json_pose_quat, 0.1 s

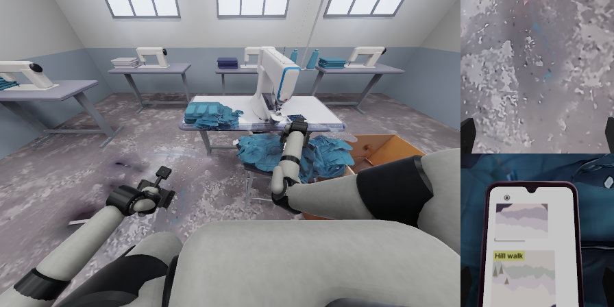R 637 -303 34, 57 -35 -74, -44 -89 8, 89. L 341 367 0, 54 19 -82, -23 -91 -36, 89. Base. Camera 67 60 520, 70 0 -71, 0 -100 0
{"right": {"position": [0.637, -0.303, 0.034], "rotation": [0.117, 0.913, -0.198, 0.337], "gripper": 0.089}, "left": {"position": [0.341, 0.367, 0.000], "rotation": [0.144, -0.941, 0.160, -0.261], "gripper": 0.089}, "base": [0.000, 0.000, 0.000]}

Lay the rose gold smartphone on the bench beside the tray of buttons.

{"right": {"position": [0.638, -0.301, 0.034], "rotation": [0.114, 0.913, -0.197, 0.338]}, "left": {"rotation": [0.145, -0.941, 0.160, -0.260]}}
